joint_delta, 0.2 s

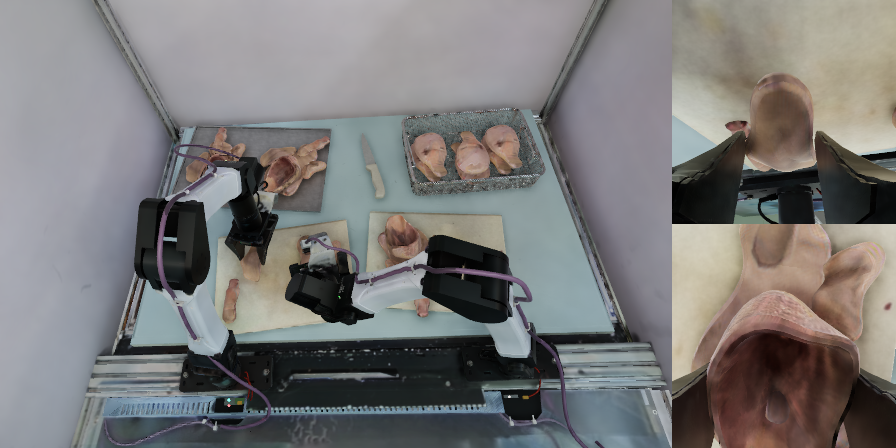R joints 76 116 65 -2 45 45, 213 101 28, 79 24 -56, 26 -96 -4, 76. L joints -9 106 72 -63 1 6, 265 261 56, -11 -1 -99, -25 -97 3, 49. Camera -200 16 931, 53 4 -85, -2 -100 -6

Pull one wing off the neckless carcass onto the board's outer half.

R498509494469485502477 L514516506568531513480
